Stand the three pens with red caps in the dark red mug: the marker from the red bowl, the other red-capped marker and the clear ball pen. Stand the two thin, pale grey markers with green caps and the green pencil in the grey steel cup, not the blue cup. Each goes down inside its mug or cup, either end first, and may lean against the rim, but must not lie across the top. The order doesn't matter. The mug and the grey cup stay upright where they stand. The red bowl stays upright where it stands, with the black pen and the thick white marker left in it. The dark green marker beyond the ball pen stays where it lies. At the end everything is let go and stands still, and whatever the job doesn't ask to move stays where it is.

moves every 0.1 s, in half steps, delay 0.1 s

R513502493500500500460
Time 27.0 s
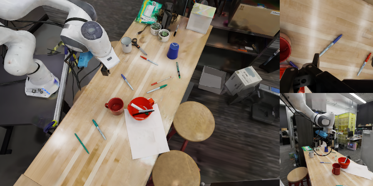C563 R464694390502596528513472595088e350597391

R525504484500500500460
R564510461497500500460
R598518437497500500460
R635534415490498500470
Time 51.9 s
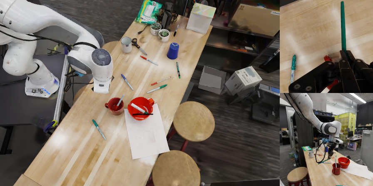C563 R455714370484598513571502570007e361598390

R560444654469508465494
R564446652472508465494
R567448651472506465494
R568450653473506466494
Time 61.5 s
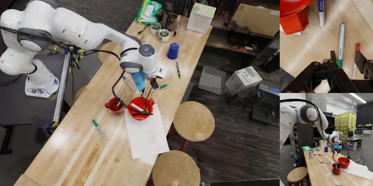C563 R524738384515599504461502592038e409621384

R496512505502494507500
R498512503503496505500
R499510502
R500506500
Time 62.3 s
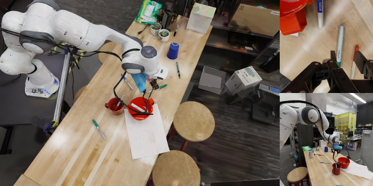C563 R524740385512599506458500591038e410622383

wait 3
R500514500
R502530501
R506554502
R510576503
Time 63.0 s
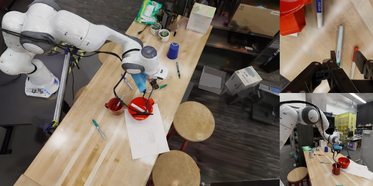C563 R523741385511599506458499591038e411623383

R514576501
R520570500497502495500
R522552497495500493500
R521536496495500493500
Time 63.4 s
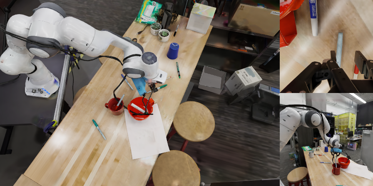C563 R522751386510599508458497591038e414627382

R519524495495500493500
R518518494495500493500
R516518492495500493500
R516520492494500495500
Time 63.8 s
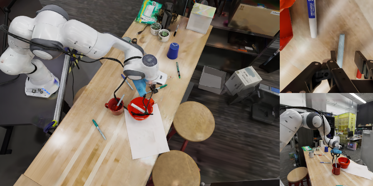C563 R523754387510599508458496591038e416629382

R515520491494500495462
R515520491492500494462
R515516491493500492465
R512516497495500493475
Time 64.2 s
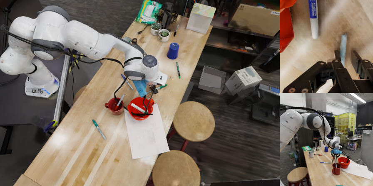C563 R524755386510599508458497591020e416630382

R510518497494500495485
R510516497495500496491
R510504497495500496491
R510492497495500496491
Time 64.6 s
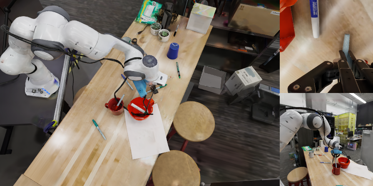C563 R524755386511599508458497591009e416630382

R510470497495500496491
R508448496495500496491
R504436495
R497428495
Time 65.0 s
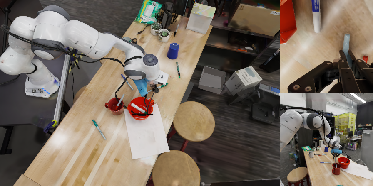C563 R526753386512599507458498591009e416629382

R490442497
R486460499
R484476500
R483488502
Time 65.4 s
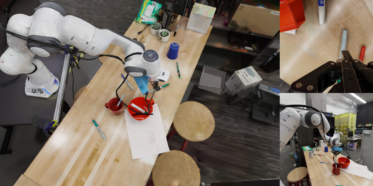C563 R527746385513599506458500591000e414627383

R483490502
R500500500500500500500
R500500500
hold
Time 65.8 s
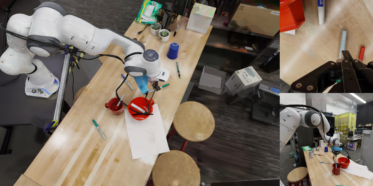C563 R527746385513599506458500591000e414626383

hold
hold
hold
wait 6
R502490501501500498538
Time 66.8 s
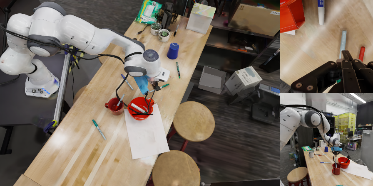C563 R527746385513599506458500591000e414626383

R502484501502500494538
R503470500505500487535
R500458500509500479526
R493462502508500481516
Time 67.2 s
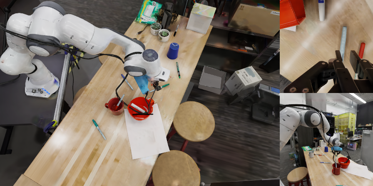C563 R528744386517598508458500591026e413626383

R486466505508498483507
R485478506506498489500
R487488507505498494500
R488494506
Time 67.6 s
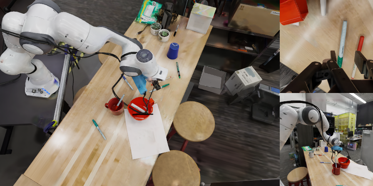C563 R528740385524597511459500591038e410622382

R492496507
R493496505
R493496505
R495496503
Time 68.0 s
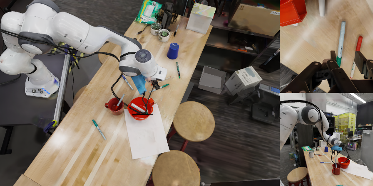C563 R528740386524596511458500591038e409622382

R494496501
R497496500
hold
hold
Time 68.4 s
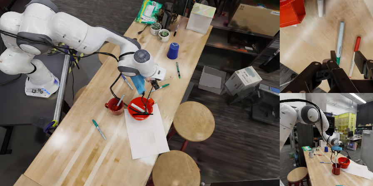C563 R527739386525596512458500591038e409621381

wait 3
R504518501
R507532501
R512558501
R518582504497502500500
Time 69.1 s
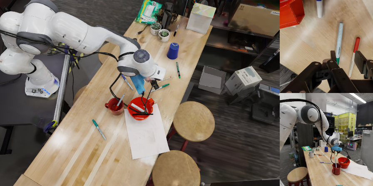C563 R526740386525596512458499591038e409621381

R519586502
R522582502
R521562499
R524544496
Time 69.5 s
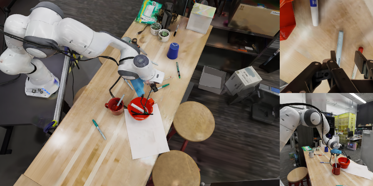C563 R526750388525596513458499591038e412625381

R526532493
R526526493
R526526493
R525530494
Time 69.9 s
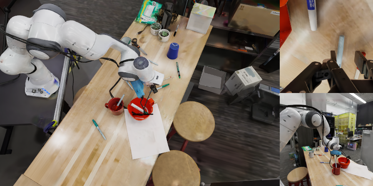C563 R526753388525596513459499591038e414627381

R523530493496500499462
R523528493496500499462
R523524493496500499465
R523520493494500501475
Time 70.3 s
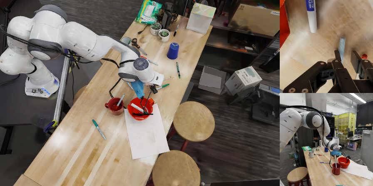C563 R526755388525596513459499591020e415628380

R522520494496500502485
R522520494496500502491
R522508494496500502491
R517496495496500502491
